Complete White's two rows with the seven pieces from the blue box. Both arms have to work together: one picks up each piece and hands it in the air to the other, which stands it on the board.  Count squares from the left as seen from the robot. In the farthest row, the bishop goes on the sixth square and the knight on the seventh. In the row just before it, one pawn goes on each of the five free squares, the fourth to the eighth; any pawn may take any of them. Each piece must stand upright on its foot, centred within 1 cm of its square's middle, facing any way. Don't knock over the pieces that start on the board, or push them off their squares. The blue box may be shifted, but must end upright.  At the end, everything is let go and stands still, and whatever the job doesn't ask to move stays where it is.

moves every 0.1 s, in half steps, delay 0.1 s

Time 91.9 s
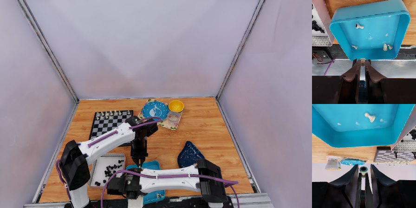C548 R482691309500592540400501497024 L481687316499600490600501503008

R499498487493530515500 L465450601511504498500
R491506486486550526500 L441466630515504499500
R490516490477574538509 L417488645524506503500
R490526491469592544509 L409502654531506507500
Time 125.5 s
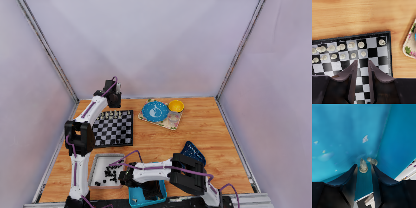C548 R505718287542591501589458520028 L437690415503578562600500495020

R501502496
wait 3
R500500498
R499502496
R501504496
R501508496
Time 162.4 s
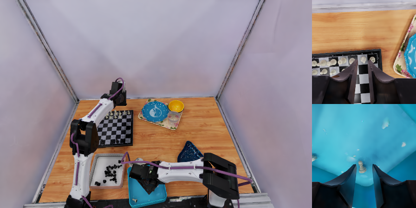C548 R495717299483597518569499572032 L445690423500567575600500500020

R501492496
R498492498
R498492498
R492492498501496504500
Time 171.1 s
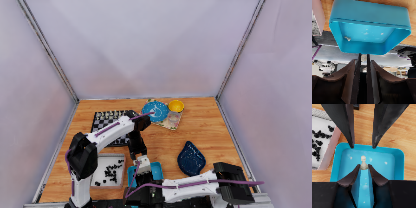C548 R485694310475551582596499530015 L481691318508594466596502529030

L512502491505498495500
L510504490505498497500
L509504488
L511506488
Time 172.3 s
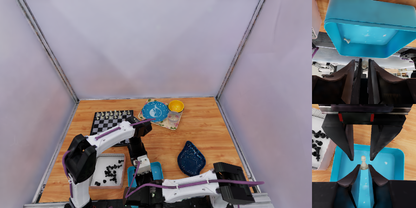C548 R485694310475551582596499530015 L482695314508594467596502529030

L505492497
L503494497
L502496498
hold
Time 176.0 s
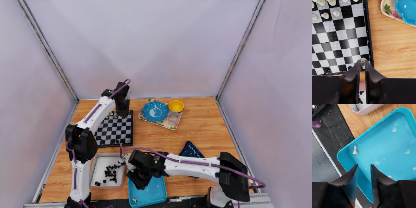C548 R480699296449586494540530586024 L455685390505590543600498493008

R498502456481474502500 L449550659538504505500
R497496467487484503500 L467562607528502502500
R498494473491488504500 L486548552518502500500
R497496477491490504500 L496532534515500499500
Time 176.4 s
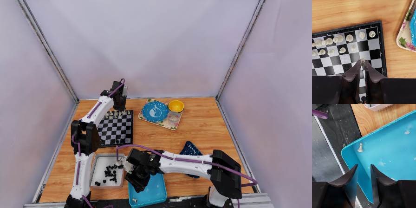C548 R479700292452585480530537588024 L445695410503584555599503490008

R497496477491492502500 L499510533517500498500
R497496477491492502500 L501500533517498498500
R498496481493494503500 L500498529515498497500
R499498487496496501500 L500492527513498497500
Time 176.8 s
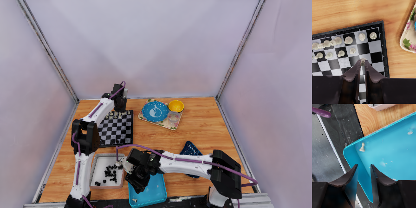C548 R479700291451584478528539588024 L445699411503583556599504489008

R498500491 L498492526513498497500
R499500496 L496492526513498497500
L499492524513498497500
L498492518511498498500
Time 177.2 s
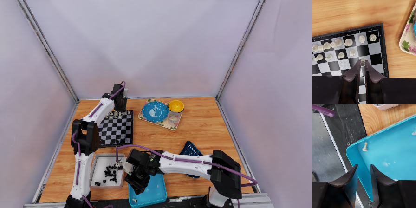C548 R479700290451584476526541587024 L446699412504582557599503489008

L499490514509498498500
L498488510
L497490505
L496492501
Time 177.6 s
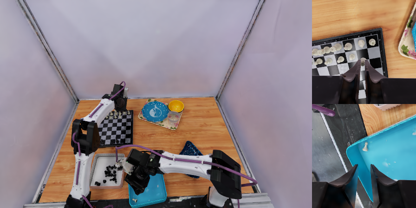C548 R478700290451584475526541587024 L446699414504580560599503489008

L494494499
L494492499
L496492499
L497492497
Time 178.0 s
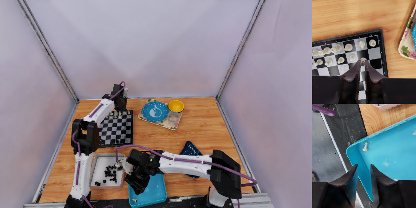C548 R478700290451584475526541587024 L446699415504579561599503489008

L498492498
L500492498
L500492498
L500494498
L500494498
L500496498
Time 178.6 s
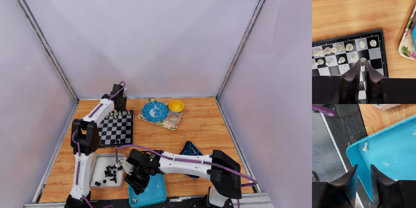C548 R478700290451584475526541587024 L445699415504579561599503489008

hold
hold
hold
hold
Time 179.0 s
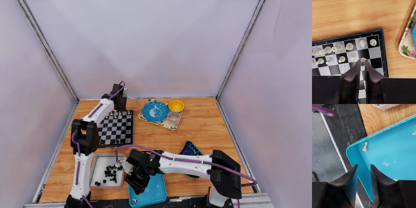C548 R479700290451584476526541587024 L445698414504580560599503489008

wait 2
R491518494505506503500 L501510506
R484534488511514505500 L502520511504500499500
R482550481514514503500 L502532511
R488562479510514500500 L502544509
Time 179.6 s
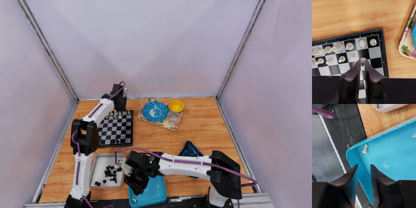C548 R477701290450584478526539588024 L445698414504580560599503489008

R487556487506514499500 L501548504
R488554491504512501500 L501544506
R493540496502510500500 L500530508
R495536493500508500500 L500528508
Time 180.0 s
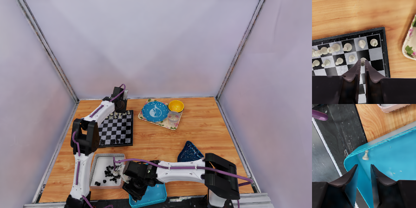C548 R476709286451586484529534590024 L445704414504580560599503489008

R497532493498506502500 L501530506502500500500
R499528494498506500500 L499530504
R502532492498506500500 L499530504
R502528492 L499534504
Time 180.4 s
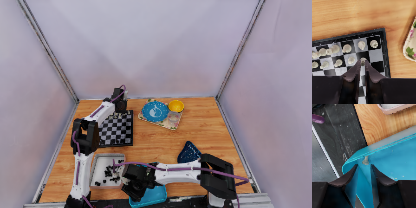C548 R474711285451586484529533590024 L445705415504579561599503489008

R502526492 L500536502
R504528493497504497500 L498538500
R503528495497504497500 L498538502
R504528493497504497500 L498540500496500501500
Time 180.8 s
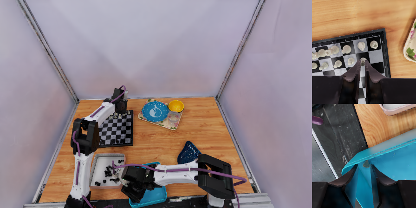C548 R474713284451586485530533590024 L445706415504578562599503489008

R504526493 L498540500
R504518493 L498538500
R505516495 L498536500
R507516495 L498538500
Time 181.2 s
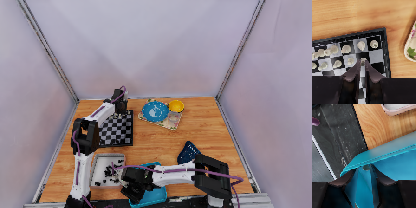C548 R473716284451586484529533590024 L445707415504579562599503489008

R509516496497504497500 L498538500
R511516496497504497500 L498538500
R511514496 L498538500
R507508497 L498536498
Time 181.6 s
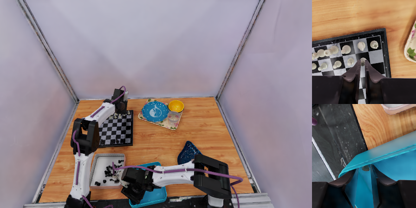C548 R474717283452586484531534589024 L445707415504578562599503489008

L498534498
R496498499 L498528498
L498522498
L498510500
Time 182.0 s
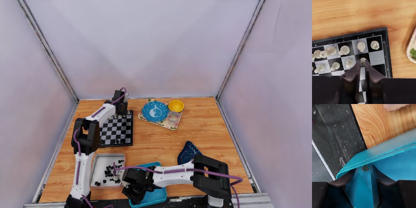C548 R474718283452586484532534589024 L445710415504579561599503489008

L498500500
L500496500
L500496500
L500496500
L500496500
L500496500
L500496500
L500496500
L500496500
L500496500
L502496500
L500496500
L500496500
hold
R500502500 L500498500
R500504500 L500500500
R500504500
hold
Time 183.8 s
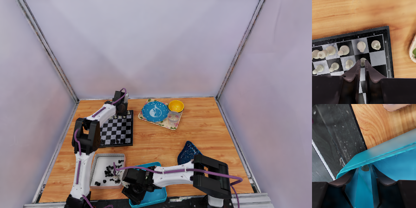C548 R474718283452586484532534588024 L445712414504580560599503489008

R500502500500500500485 L500500500500500500513
R500502500500500500485 L500500500500500500513
R500502500500500500490 L500500500500500500511
R500502500500500500495
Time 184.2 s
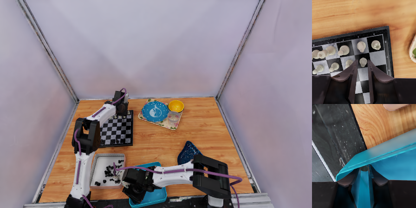C548 R474718283452586484532534588015 L445712414504580560599503489019

R500500502500500500495
R500500500500500500495
R500500500500500500504
R508494500500500498500 L499494494498500502500
R517488498499500494500 L499490487494500501500
R524456512502504492500 L498460483492500500511
R529424525504508493500 L499430479490500500511
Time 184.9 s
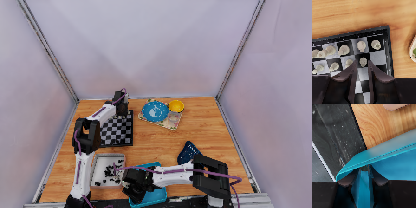C548 R475718283452586484532534588015 L445712414504580559599503489021

R530384556520530501500 L512382468489500493508
R520350585538548515500 L524346456491498488500
R516362600558574524500 L543366401478496481500
R516390600568592526500 L560394354465496475500
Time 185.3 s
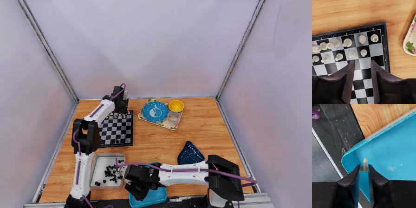C548 R478709285453588490537530588015 L445704412503583556599503490030

R522430591570600524500 L569430315447492473500
R533462579569602520500 L582460295433492472500
R534472584571604522500 L583482291419486475500
R530460591574604527500 L575490287411482477500
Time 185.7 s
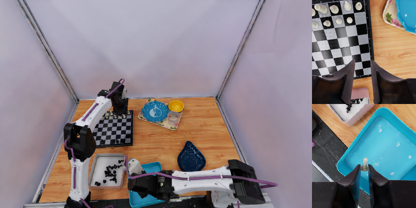C548 R480697294448579533564510576015 L451688395511589545599490494030

R523460589570592526500 L570482292409474485500
R521466587564582523500 L570466301412470492500
R519462578549560517500 L576460310420470500500
R513452567537542517500 L577466315423470505500
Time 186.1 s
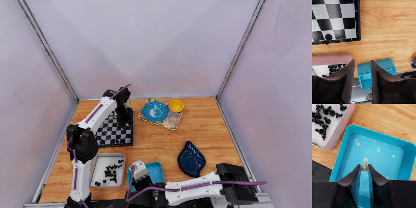C548 R483698303466559574590496544015 L463687366516598506598483511030

R511448550526526514500 L576476312430472509500
R508452537520518511500 L570478313440472511500
R506458528515514507500 L561488315450478513500
R504460526515514507500 L557484324462484514500
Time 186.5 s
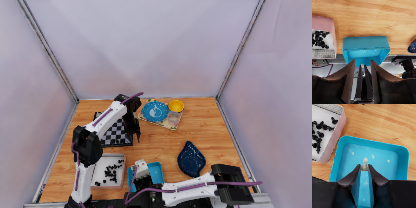C548 R483696306471552581593496536015 L475687343513597480597492525030

R504460526513512507500 L542492362475490509500
R504462526513512507500 L528508396482492506500
R507468522511510505500 L512512431487494503500
R508476518509508504500 L504508454491494502500
